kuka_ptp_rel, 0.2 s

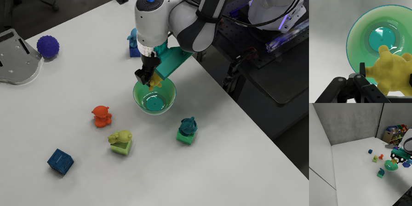R joints 10 26 -11 -135 13 157 68, 494 -28 140, -4 0 -100, 98 19 -4, 58. Camera 858 491 1042, -29 -42 -86, -82 58 0

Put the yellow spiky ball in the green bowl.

PTP_REL {A1 0.47, A2 0.38, A3 0.21, A4 -0.54, A5 0.14, A6 1.47, A7 0.51}
GRIP(18.4)
